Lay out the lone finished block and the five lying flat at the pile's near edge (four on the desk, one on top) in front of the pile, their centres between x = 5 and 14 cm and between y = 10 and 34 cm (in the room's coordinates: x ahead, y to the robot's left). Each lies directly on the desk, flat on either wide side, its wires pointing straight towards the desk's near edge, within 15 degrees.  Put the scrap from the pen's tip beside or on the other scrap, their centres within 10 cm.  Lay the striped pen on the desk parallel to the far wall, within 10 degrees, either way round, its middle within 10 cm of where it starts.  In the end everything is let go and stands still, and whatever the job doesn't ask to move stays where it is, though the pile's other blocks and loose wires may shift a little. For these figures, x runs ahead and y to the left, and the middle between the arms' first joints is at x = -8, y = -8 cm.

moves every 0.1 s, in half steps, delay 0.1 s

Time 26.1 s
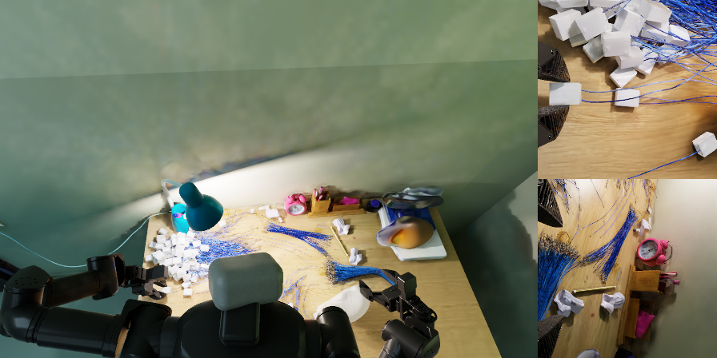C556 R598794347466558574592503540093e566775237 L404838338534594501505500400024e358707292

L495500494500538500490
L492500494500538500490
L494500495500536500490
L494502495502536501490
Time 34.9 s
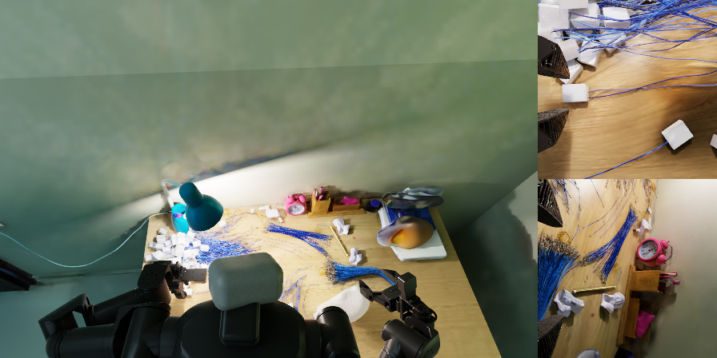C556 R598794347466558574592503540093e566775237 L425835340508600502499502400033e366750284

L513502500
L506502499
hold
hold
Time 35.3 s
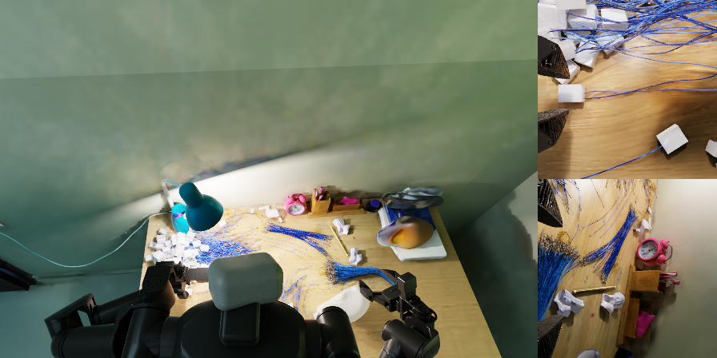C556 R598794347466558574592503540093e566775237 L427836340508600502500502400033e368753285

hold
L503512500498498499500
L503524500
L504530498
L504526495
L504526495
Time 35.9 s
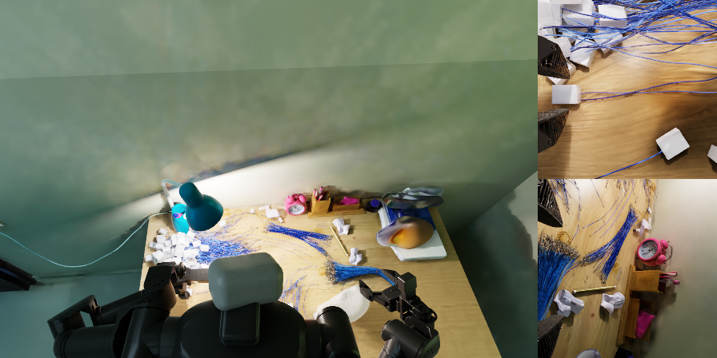C556 R598794347466558574592503540093e566775237 L428840340509600502501501400033e369755284

L501528498
L502522497
L502518497
L501518498
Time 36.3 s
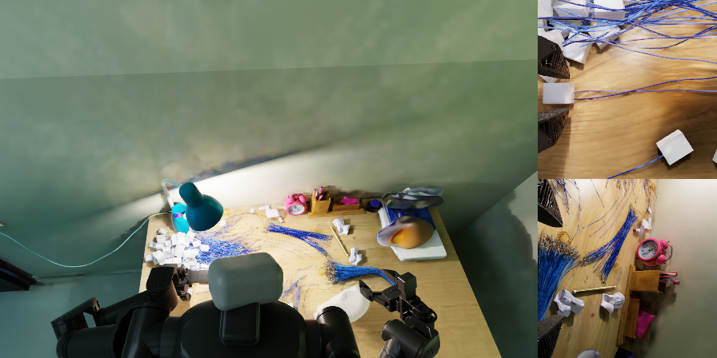C556 R598794347466558574592503540093e566775237 L428844340509600502501501400033e370757284

L501516498
L502514497
L501508498498500499467
L500502500500500500467
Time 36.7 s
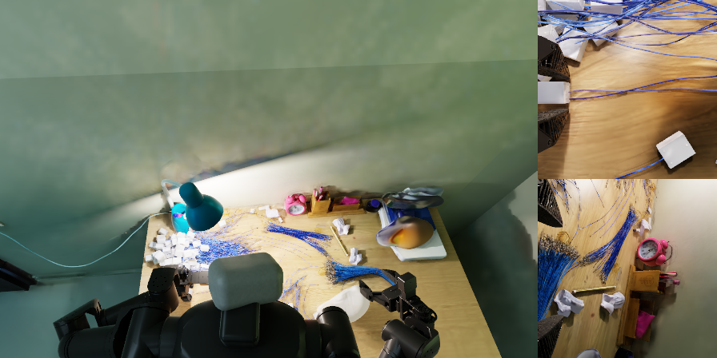C556 R598794347466558574592503540093e566775237 L429847339509600501501501400025e371758283

L497500500500500500476
L498500499500500500477
L500500500500500500477
L500500500500500500477
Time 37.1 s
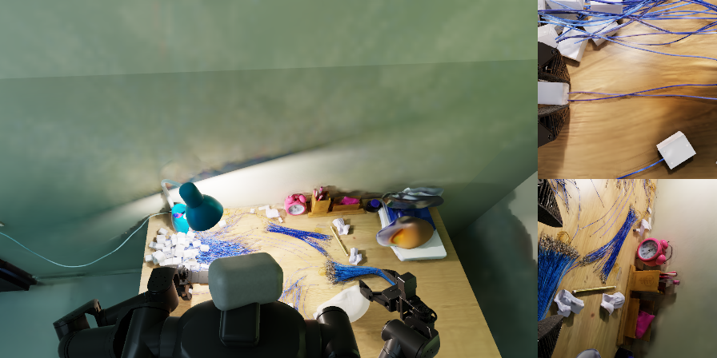C556 R598794347466558574592503540093e566775237 L428847340509600501501501400024e371758283

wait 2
L500488497
L501476496
L501472496
L501470498
L500468500
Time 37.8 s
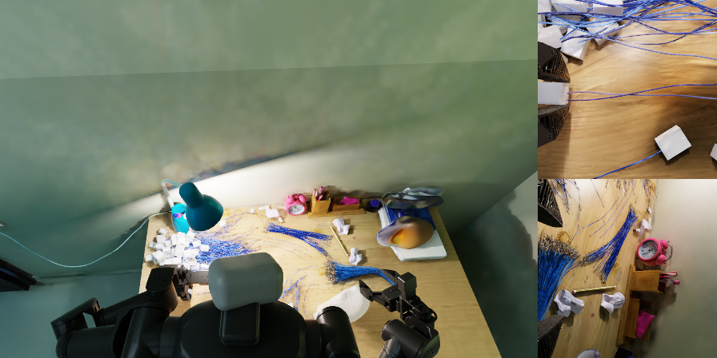C556 R598794347466558574592503540093e566775237 L428842338509600501502500400024e370756284

L500470500
L499482502
L499492504
hold
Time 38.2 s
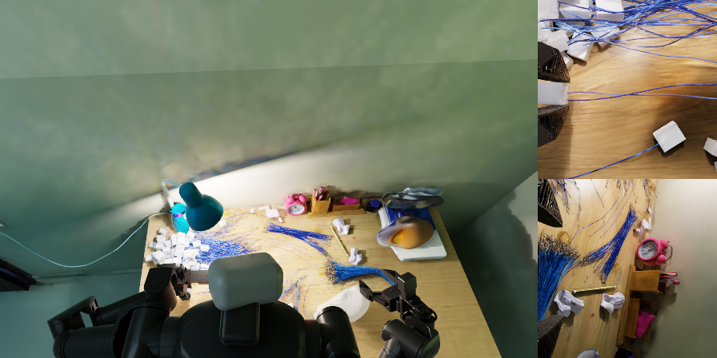C556 R598794347466558574592503540093e566775237 L428839338509600501501501400024e368753284

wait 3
L492498491500516500490
L484498481500532500490
L484500485500522500490
L484500485500522500490
